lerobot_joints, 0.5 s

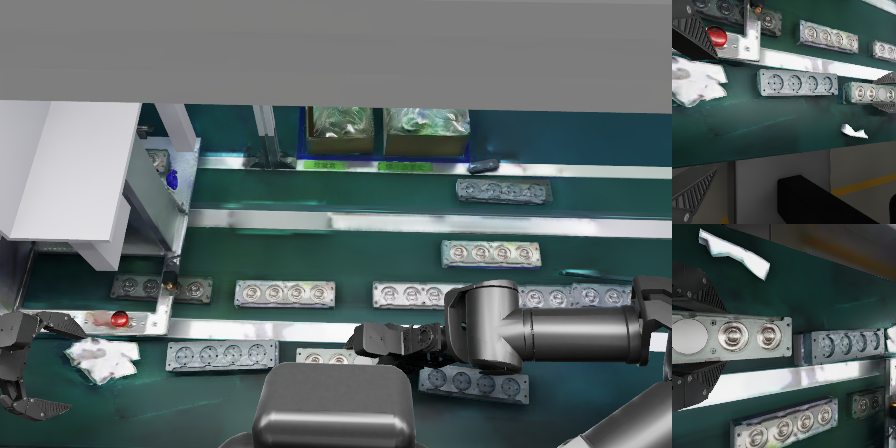R joints -87 -60 115 -141 -60 37 6, 250 -26 46, -1 57 -82, 100 2 1, 54. L joints 88 56 82 -118 26 -8 -86, 190 422 169, 0 -50 -87, -100 0 0, 108. Camera -7 -16 1155, 45 2 -90, 4 -100 -1
{"right_j1.pos": -86.6, "right_j2.pos": -60.0, "right_j3.pos": 114.6, "right_j4.pos": -140.6, "right_j5.pos": -59.9, "right_j6.pos": 37.0, "right_j7.pos": 6.0, "right_grip.pos": 50, "left_j1.pos": 87.8, "left_j2.pos": 55.7, "left_j3.pos": 82.1, "left_j4.pos": -118.5, "left_j5.pos": 25.7, "left_j6.pos": -8.1, "left_j7.pos": -85.6, "left_grip.pos": 100}

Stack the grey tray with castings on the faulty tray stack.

{"right_j1.pos": -86.1, "right_j2.pos": -59.7, "right_j3.pos": 115.0, "right_j4.pos": -140.2, "right_j5.pos": -59.7, "right_j6.pos": 36.8, "right_j7.pos": 6.0, "right_grip.pos": 37, "left_j1.pos": 87.8, "left_j2.pos": 55.7, "left_j3.pos": 82.1, "left_j4.pos": -118.5, "left_j5.pos": 25.7, "left_j6.pos": -8.1, "left_j7.pos": -85.6, "left_grip.pos": 100}
